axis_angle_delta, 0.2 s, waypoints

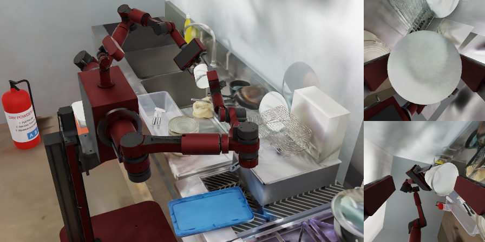R 477 -8 426, 31 95 5, 22 -2 -98, 92. L 496 136 384, 27 -79 -55, 56 -33 76, 88. Camera -265 -1450 1291, 31 76 -56, 92 -38 0

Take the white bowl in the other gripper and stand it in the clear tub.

right position: 0.7 1.9 -2.5; rotation: 0.93 0.38 0.00 8.2; gripper: 9.2
left position: 0.0 0.0 0.0; rotation: 0.39 0.05 -0.92 0.1; gripper: 4.7
